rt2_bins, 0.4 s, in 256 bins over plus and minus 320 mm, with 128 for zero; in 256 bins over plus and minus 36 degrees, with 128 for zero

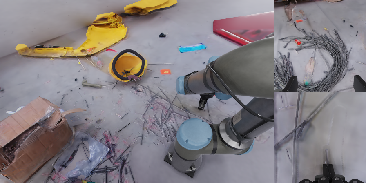R 37 -680 14, 0 0 -100, 15 -99 0, 3. L 378 433 435, 52 0 -86, -2 -100 -2, 87. Camera -16 7 795, 39 -56 -73, -83 -56 -1

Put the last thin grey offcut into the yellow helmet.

0 128 128 131 128 128 128 255 128 128 128 128 128 128 1
